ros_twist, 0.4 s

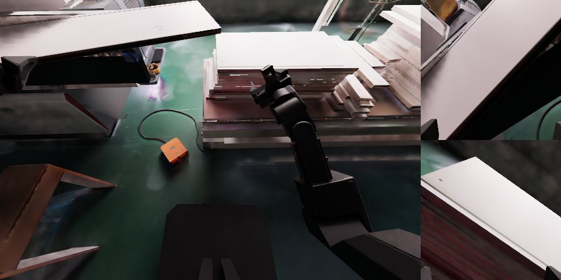R 640 -149 296, 98 21 -8, 22 -82 54, 69. L 516 440 454, 98 2 -21, -13 -74 -66, 68. Base. Camera 222 26 589, 51 1 -86, 1 -100 -1

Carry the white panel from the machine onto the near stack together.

right_twist: {linear: {x: 0.043, y: 0.037, z: 0.039}, angular: {x: -0.28, y: -0.17, z: 0.16}}
right_gripper: {position: 0.070}
left_twist: {linear: {x: -0.010, y: 0.114, z: -0.013}, angular: {x: 0.19, y: -0.01, z: 0.01}}
left_gripper: {position: 0.070}
cmd_vel: {linear: {x: 0.000, y: 0.000}, angular: {z: 0.000}}
